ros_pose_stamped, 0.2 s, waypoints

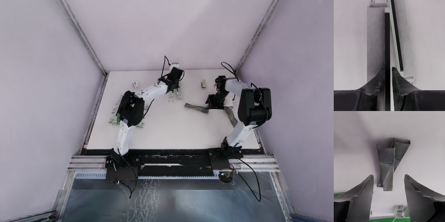R 319 -266 65, 0 8 -100, -97 24 2, 45. L 480 -40 132, 79 -13 -60, -14 -99 3, 7. Camera -145 29 852, 49 -1 -87, -7 -100 -3
right_pose: {position: {x: 0.3191, y: -0.2664, z: 0.0655}, orientation: {x: -0.615, y: 0.787, z: 0.034, w: 0.025}}
right_gripper: {position: 0.0446}
left_pose: {position: {x: 0.4795, y: -0.0398, z: 0.1323}, orientation: {x: 0.892, y: -0.058, z: 0.445, w: 0.046}}
left_gripper: {position: 0.0070}

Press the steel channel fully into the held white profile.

right_pose: {position: {x: 0.3207, y: -0.2692, z: 0.0626}, orientation: {x: -0.611, y: 0.791, z: 0.028, w: 0.020}}
right_gripper: {position: 0.0456}
left_pose: {position: {x: 0.5165, y: -0.0324, z: 0.1070}, orientation: {x: 0.902, y: -0.004, z: 0.433, w: -0.005}}
left_gripper: {position: 0.0000}
